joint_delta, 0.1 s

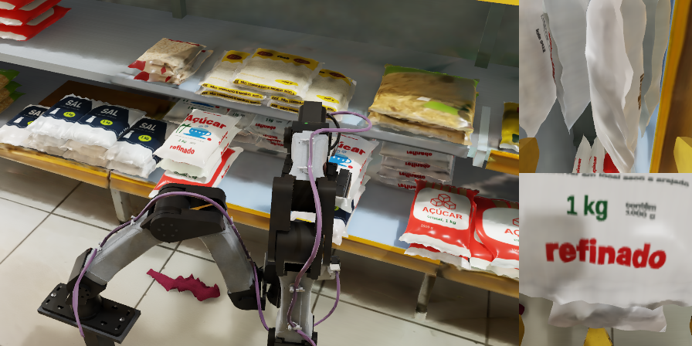R joints 14 88 77 -51 8 11, 368 -162 180, 48 -2 -88, 1 -100 3, 93. L joints -69 137 65 69 -72 88, 311 -154 73, 100 4 -2, -2 2 -100, 75. Camera -507 -369 958, 72 28 -64, 36 -93 -1

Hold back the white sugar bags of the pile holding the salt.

R504496492511517507500 L494517520525493527499
